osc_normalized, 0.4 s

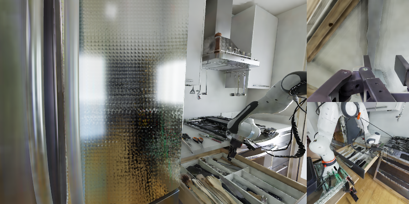R 592 -154 -77, 17 19 -97, -68 73 2, 36. Camera -46 730 429, 93 -35 -9, -35 -94 3

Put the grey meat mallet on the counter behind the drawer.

[0.016, 0.017, -0.090, 0.003, -0.004, -0.003, 0.18]
